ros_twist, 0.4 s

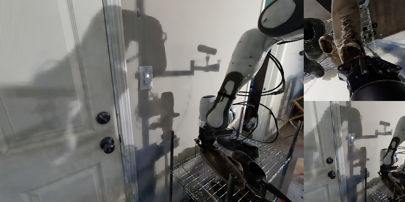R 475 -54 -24, 0 -2 -100, 44 90 -2, 7. Camera 141 554 476, 80 -55 -27, -57 -82 -4

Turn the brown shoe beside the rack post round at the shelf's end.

twist: {linear: {x: 0.058, y: 0.112, z: -0.030}, angular: {x: 0.00, y: 0.00, z: 0.45}}
gripper: {position: 0.000}
